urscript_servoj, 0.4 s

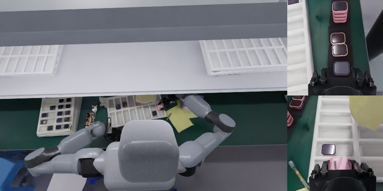R joints -11 36 -43 85 12 -9 -66, 430 -157 60, -10 47 -88, 98 22 0, 50. L joints 60 -17 17 -125 -2 29 42, 200 173 59, 0 -42 -91, -100 2 -1, 59. Camera 6 -33 1343, 39 1 -92, -2 -100 -2
servoj([-0.1924, 0.6289, -0.7526, 1.4836, 0.2060, -0.1599, -1.1444]) # right
rq_move(113) # right
servoj([1.0424, -0.3004, 0.2883, -2.1748, -0.0307, 0.5103, 0.7348]) # left
rq_move(88) # left

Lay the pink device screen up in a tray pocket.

servoj([-0.1882, 0.5900, -0.7277, 1.5232, 0.2542, -0.1501, -1.1586]) # right
rq_move(146) # right
servoj([1.0647, -0.2561, 0.2281, -2.1874, -0.1120, 0.4489, 0.7391]) # left
rq_move(67) # left
